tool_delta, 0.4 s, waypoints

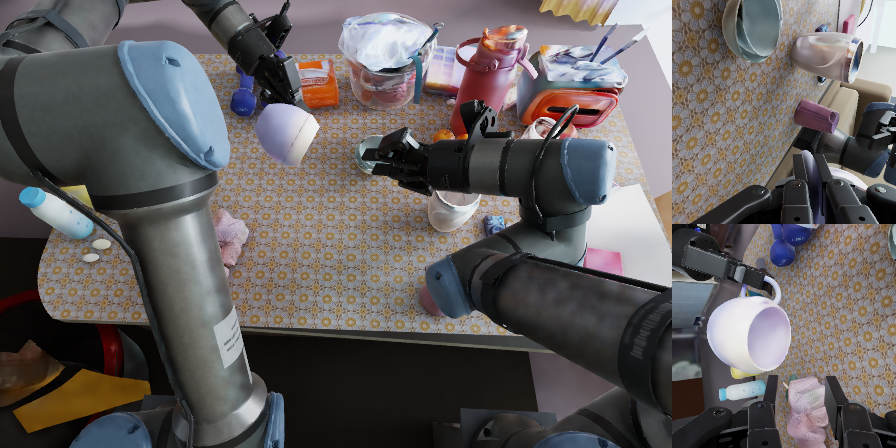R 48 524 364, -77 49 41, 47 87 -17, 33. L -85 566 515, 63 49 -60, 50 -85 -16, 9. Camera 753, -3 90 43, 100 3 0

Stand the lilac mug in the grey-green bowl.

R501500516508506511501 L512568544458489535491
